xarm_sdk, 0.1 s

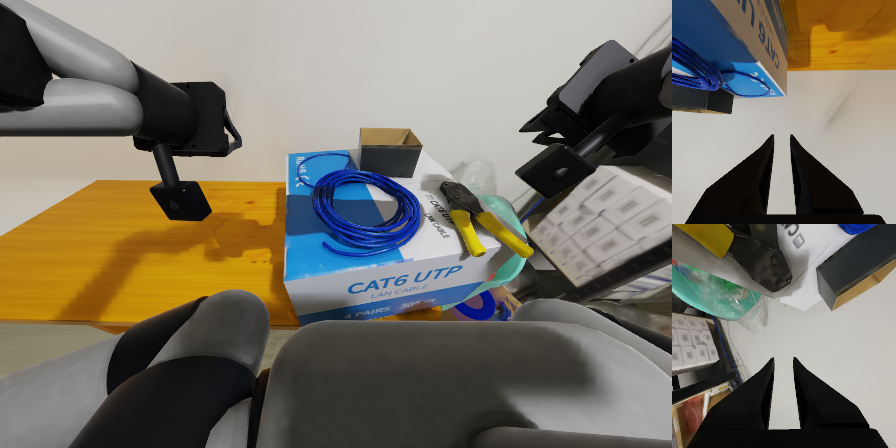R 357 -229 388, 80 -9 -59, 42 79 45, 23. L 353 226 376, 82 -9 -57, 9 100 -3, 19. Base. Camera 63 63 486, 71 1 -71, 1 -100 0
right.set_servo_cartesian([357.2, -229.4, 387.5, 143.0, 42.0, 125.1])
right.set_gripper_position(216)
left.set_servo_cartesian([353.3, 226.0, 375.7, -176.6, 55.2, 177.6])
left.set_gripper_position(180)
base.move(0.0, 0.0, 0.0)

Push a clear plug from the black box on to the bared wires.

right.set_servo_cartesian([370.8, -213.7, 382.7, 146.7, 36.4, 123.1])
right.set_gripper_position(223)
left.set_servo_cartesian([365.8, 217.0, 370.9, -174.9, 50.4, 177.0])
left.set_gripper_position(184)
